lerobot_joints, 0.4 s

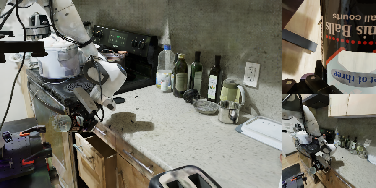R joints 37 37 -31 -127 39 114 -53, 346 84 448, -61 24 -76, -27 84 48, 74. Camera 162 -957 996, 42 83 -36, 89 -45 -1
{"j1.pos": 36.5, "j2.pos": 37.3, "j3.pos": -31.1, "j4.pos": -127.0, "j5.pos": 39.0, "j6.pos": 113.7, "j7.pos": -52.6, "grip.pos": 85}

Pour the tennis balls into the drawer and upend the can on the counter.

{"j1.pos": 22.9, "j2.pos": 36.1, "j3.pos": -31.3, "j4.pos": -116.3, "j5.pos": 43.6, "j6.pos": 87.8, "j7.pos": -35.1, "grip.pos": 39}
